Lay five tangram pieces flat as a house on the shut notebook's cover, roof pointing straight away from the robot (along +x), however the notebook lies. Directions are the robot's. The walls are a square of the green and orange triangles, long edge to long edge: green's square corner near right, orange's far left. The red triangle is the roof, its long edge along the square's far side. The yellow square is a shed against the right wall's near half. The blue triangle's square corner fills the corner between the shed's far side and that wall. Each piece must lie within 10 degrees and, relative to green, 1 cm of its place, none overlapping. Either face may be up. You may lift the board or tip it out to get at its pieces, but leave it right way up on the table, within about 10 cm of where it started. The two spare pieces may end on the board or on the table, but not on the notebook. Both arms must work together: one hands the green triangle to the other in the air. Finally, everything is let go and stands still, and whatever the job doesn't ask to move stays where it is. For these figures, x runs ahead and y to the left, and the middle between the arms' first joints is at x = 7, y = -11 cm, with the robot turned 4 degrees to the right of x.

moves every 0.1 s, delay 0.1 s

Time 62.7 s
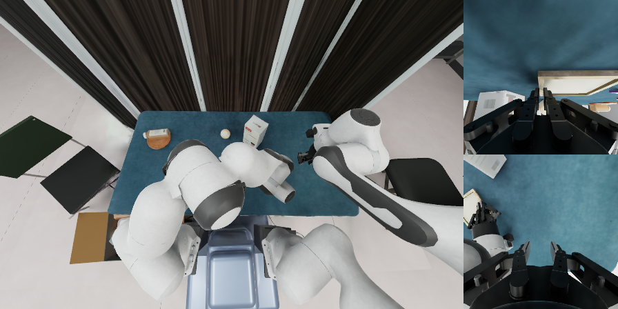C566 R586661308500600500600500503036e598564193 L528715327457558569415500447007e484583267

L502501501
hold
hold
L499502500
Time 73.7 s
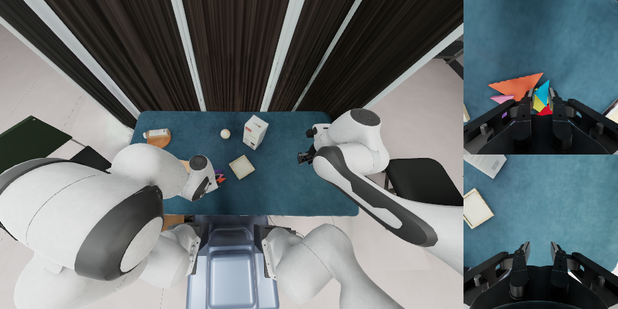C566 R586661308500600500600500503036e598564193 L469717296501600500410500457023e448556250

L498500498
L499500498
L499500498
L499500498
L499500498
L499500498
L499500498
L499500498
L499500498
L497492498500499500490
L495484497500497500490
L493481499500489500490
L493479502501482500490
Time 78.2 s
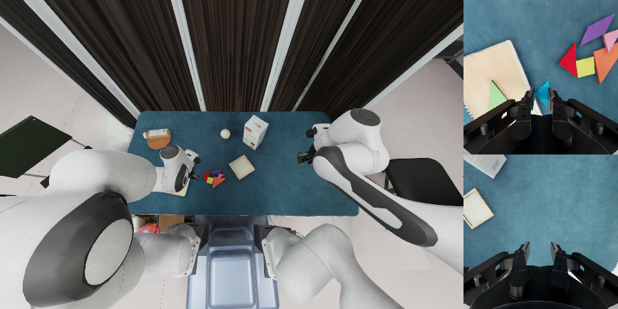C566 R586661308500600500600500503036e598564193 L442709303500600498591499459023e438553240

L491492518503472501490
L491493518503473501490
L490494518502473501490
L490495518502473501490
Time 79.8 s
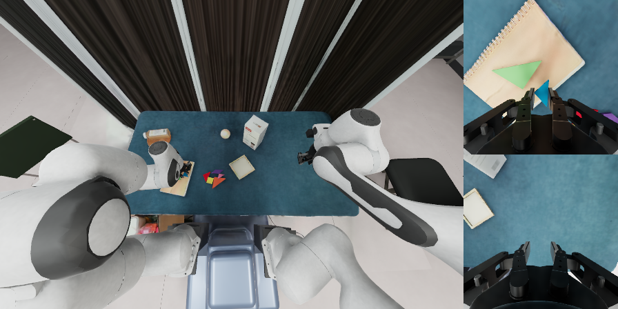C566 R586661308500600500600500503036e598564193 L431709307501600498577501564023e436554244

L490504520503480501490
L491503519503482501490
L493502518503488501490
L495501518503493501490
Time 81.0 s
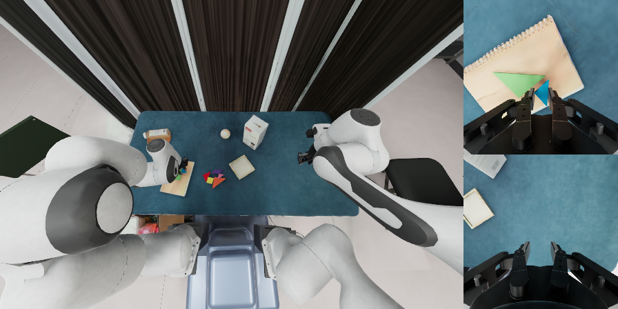C566 R586661308500600500600500503036e598564193 L428711312500600500562500578023e435555248

L501499499
L500498499
L500498499
L500498499
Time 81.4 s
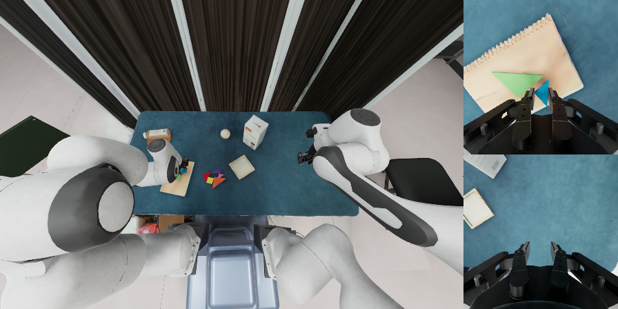C566 R586661308500600500600500503036e598564193 L428711312500600500563500578023e435555249

L500498499
L500498499
L500498499
L500498499
L498501498
L496503498
L495504498
L496505498
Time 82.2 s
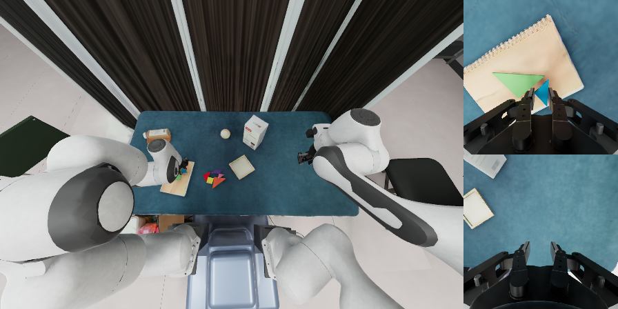C566 R586661308500600500600500503036e598564193 L427711313500600500563500578023e435555249

L497506498
L498507497
L498507497
L498508497
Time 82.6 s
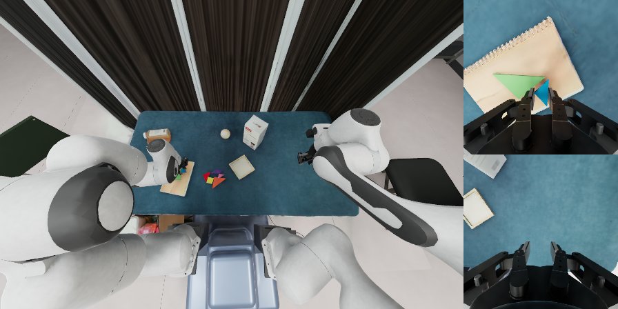C566 R586661308500600500600500503036e598564193 L427711313499600501563500578023e435556249

L498508497
L499507497
L499507497
L499506497
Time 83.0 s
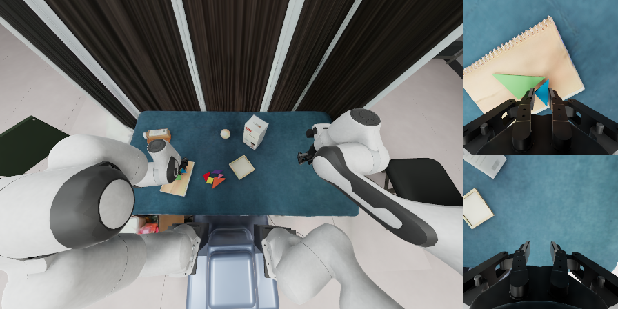C566 R586661308500600500600500503036e598564193 L427711313499600501563500578023e435556250

L499505497
L499504498
L499502499
hold
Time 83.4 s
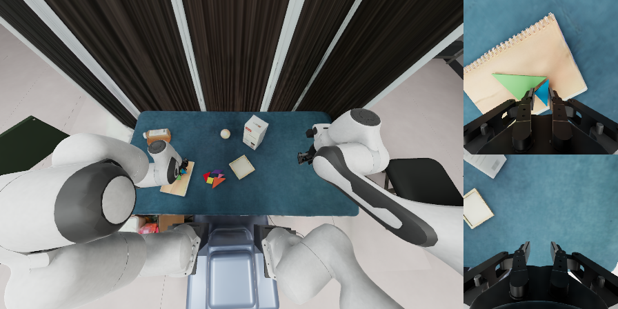C566 R586661308500600500600500503036e598564193 L427713312499600500563500578023e434556251

hold
L499498501
hold
hold
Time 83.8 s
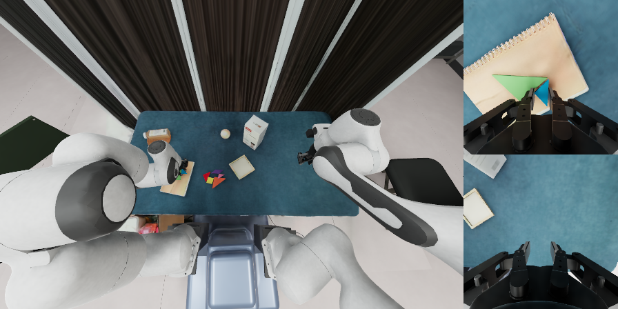C566 R586661308500600500600500503036e598564193 L427713312499600500563500577023e434556252

hold
L501499501
L501499501
hold
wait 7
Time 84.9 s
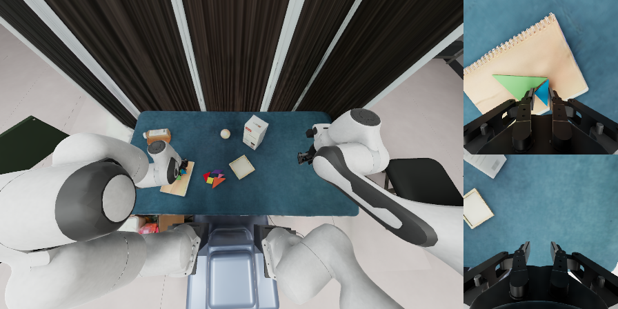C566 R586661308500600500600500503036e598564193 L427713312500600500563500578023e434556251

hold
hold
L500499500500501500514
L500499500500501500513
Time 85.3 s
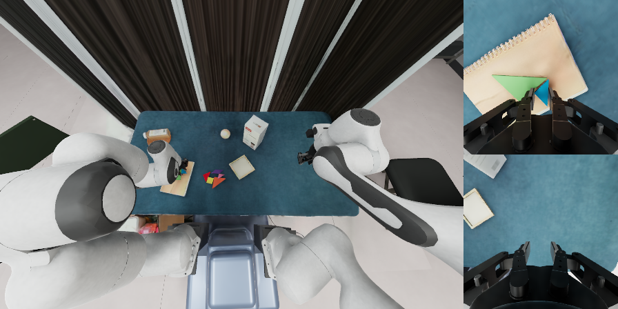C566 R586661308500600500600500503036e598564193 L427713312500600500563500577023e434556252

L500499499500500500513
L500499499500500500508
hold
hold
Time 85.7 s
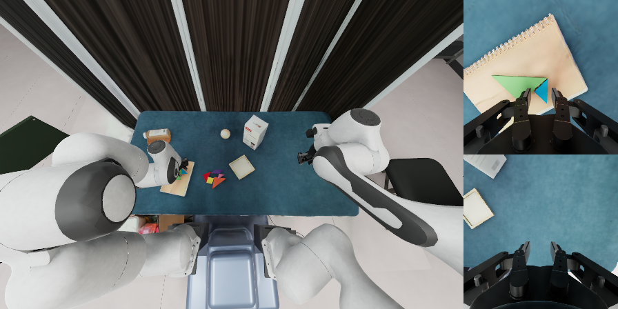C566 R586661308500600500600500503036e598564193 L427713312500600500564500577036e434556251

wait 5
L502492499499502500500
L505485498499504500500
L508484497499512500500
L510485496500519500500
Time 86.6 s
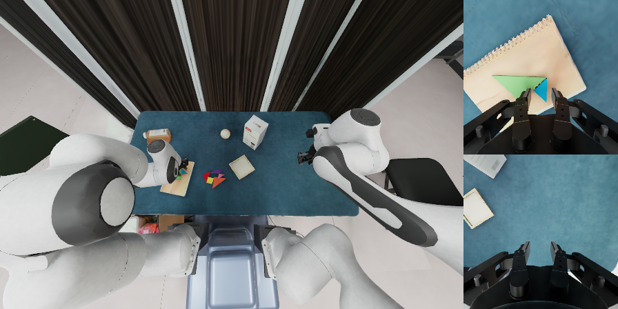C566 R586661308500600500600500503036e598564193 L427711312500600500565500576036e434556250

L513489494500524500500
L515493491499526500500
L517496489499527500500
L519497489499527501500
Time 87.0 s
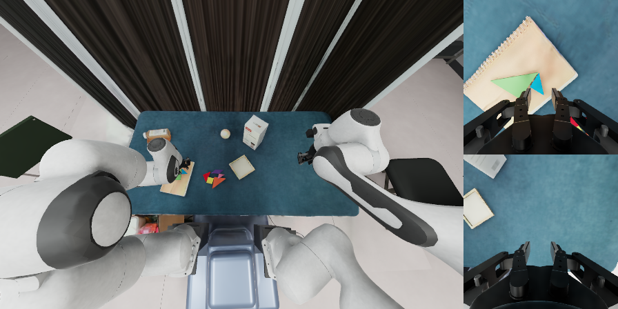C566 R586661308500600500600500503036e598564193 L430708312500600501583499556036e436554245

L519497490499527501505
L519498490499528501505
L517498490499528501506
L516498490499528501500
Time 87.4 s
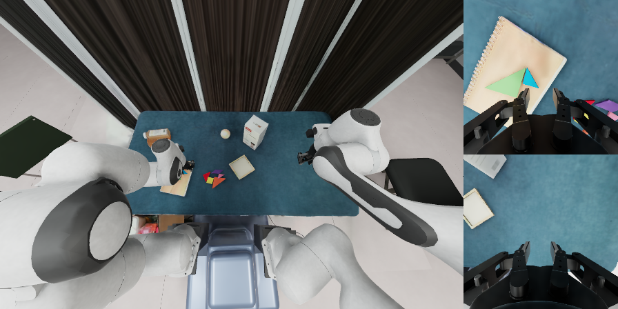C566 R586661308500600500600500503036e598564193 L435707311500600501594499534041e437554243

L515499491499528501500
L516499491499528501500
L516499491499528501500
L517499491499528501500
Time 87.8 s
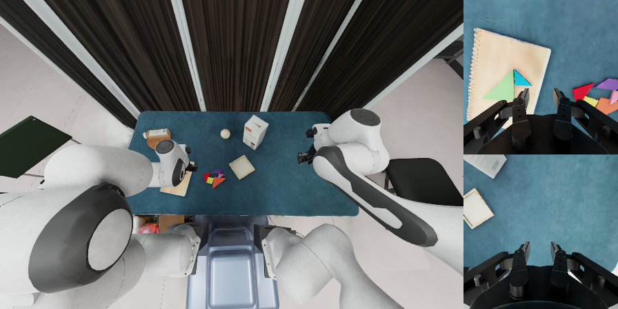C566 R586661308500600500600500503036e598564193 L439707310500600501600500507042e438553242

L517499490499528501500
L517499490499528501500
L517499490499528501500
L517499490499528501500
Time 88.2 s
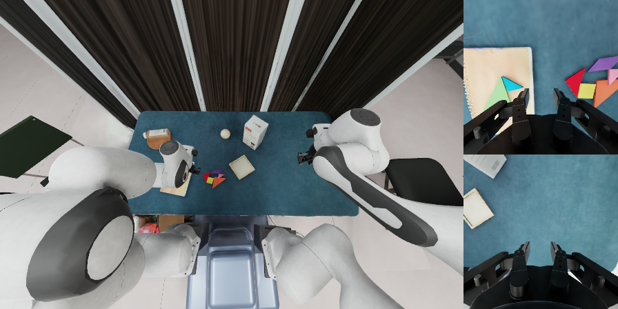C566 R586661308500600500600500503036e598564193 L444707309500600501597500475042e439553241

L517500490499528501505
L517500490499528500505
L517500491499528500507
L517499491499527500500
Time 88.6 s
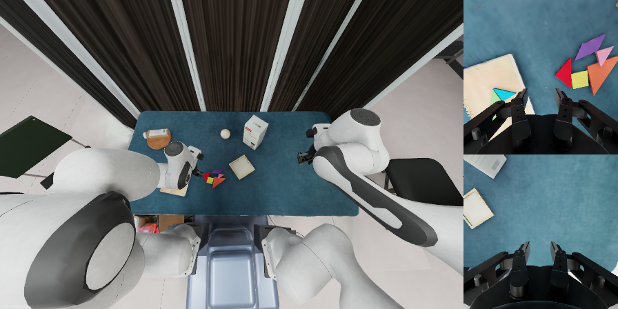C566 R586661308500600500600500503036e598564193 L448707307500600501586500449047e440553241

L517499491499527500500
L518499490499527500500
L518499490499527500500
L518499489499527501500
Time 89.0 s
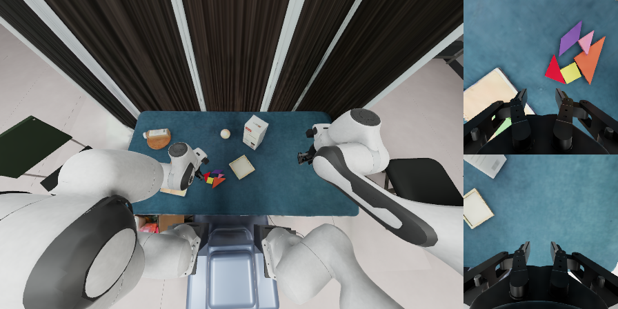C566 R586661308500600500600500503036e598564193 L453707306501600501568500427049e441553240

L518500490500527501500
L518500490500527501500
L517501490500528500500
L516502491500528500500
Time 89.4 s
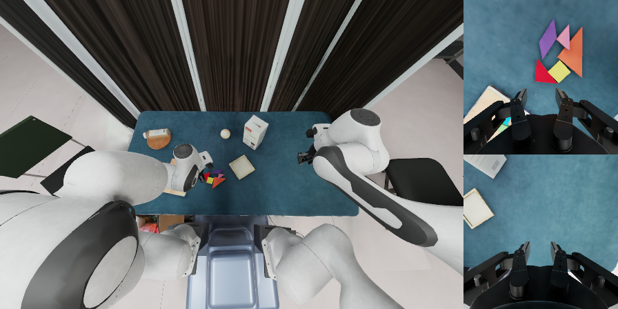C566 R586661308500600500600500503036e598564193 L457707305500600500549500413049e442553240

L516503491500528500505
L516503491500527500505
L517504492500527500500
L517506492500527500500
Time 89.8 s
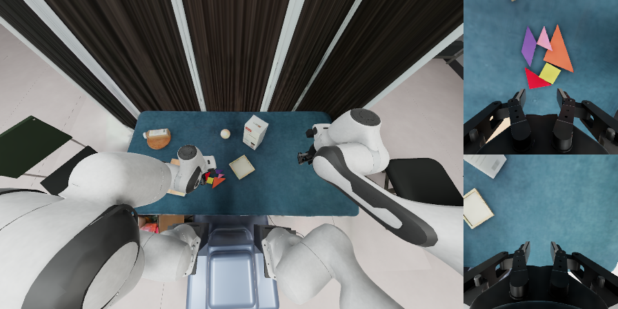C566 R586661308500600500600500503036e598564193 L462707303500600500519500402054e442553239

L516507493500525500500
L515508493500523500500
L513508494500520500500
L512510495500518500500
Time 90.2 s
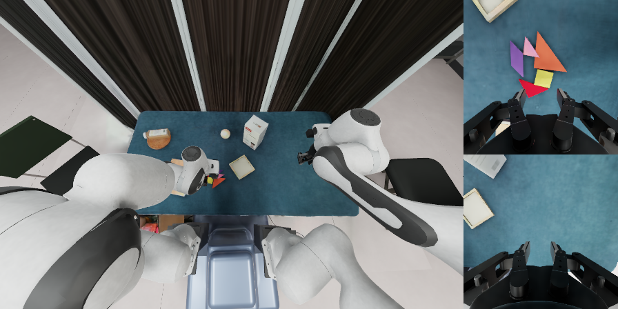C566 R586661308500600500600500503036e598564193 L465707302500600500495500400054e443553239

L512511495500518500500
L512512495500518500500
L510512495500513500500
L507512496500508500500
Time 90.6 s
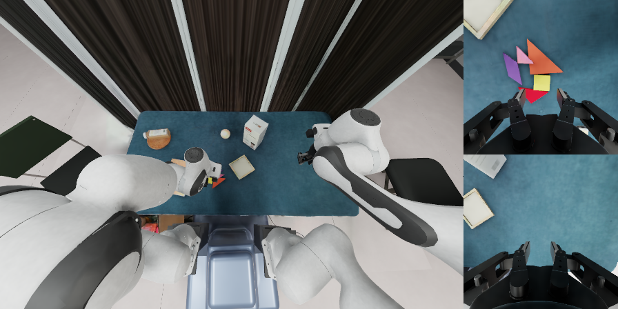C566 R586661308500600500600500503036e598564193 L467707301501600501479501402054e444553239

L505512497499504500500
L504511498499503500500
L504511498
L504511498
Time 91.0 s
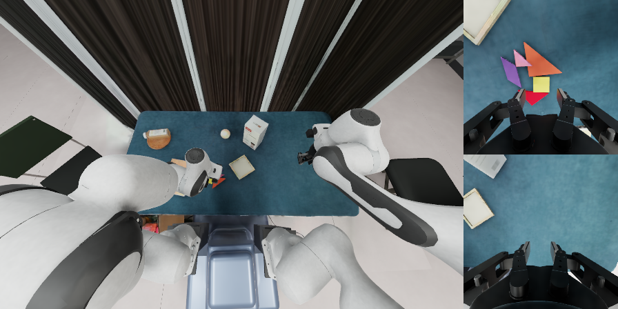C566 R586661308500600500600500503036e598564193 L468708300501600501476501403054e444553240

L504510498
L503508499
L501504501
L500500503
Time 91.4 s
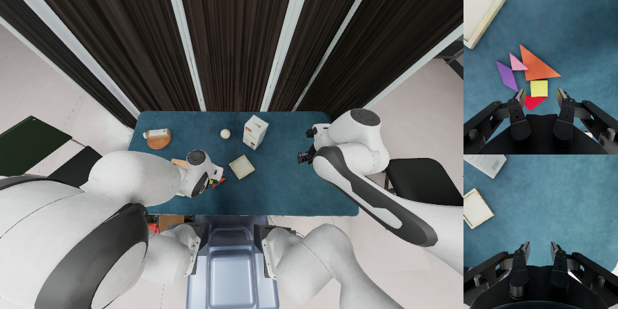C566 R586661308500600500600500503036e598564193 L469711299501600499475500403054e445554242

L500498505
L500497505
L500497503
hold
